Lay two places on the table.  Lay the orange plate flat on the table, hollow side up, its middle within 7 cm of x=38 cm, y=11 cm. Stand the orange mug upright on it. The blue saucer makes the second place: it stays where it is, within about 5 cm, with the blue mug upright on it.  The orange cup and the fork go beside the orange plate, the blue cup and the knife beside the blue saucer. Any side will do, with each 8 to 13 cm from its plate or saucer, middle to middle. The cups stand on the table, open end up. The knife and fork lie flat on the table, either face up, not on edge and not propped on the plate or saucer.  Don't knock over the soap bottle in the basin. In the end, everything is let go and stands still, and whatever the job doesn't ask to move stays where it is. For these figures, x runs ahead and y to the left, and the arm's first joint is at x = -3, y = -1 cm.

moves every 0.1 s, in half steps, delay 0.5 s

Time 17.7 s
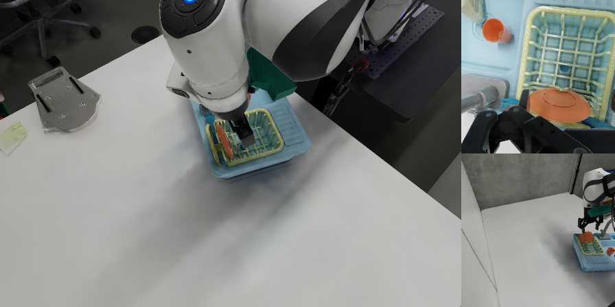C563 R499626327517595526541517411085e566500381

R492512517504506498500
R490508513503506501500
R490506513503506501500
R490506513503506501500
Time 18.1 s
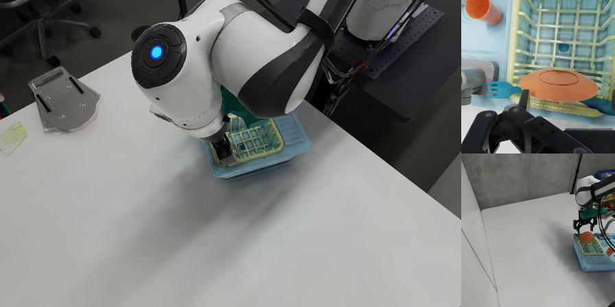C563 R497635326518594527539519410085e561509377

R490506513503506501500
R489506511503506501500
R489506511503506501500
R491504510
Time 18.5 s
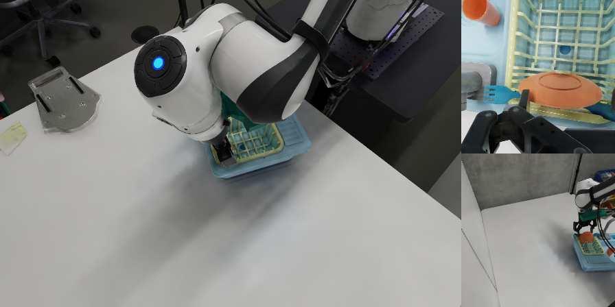C563 R497636327519594528539519410085e561511377

R492502508
R495500504
R496496500
R499494498
R500494500
R503496501
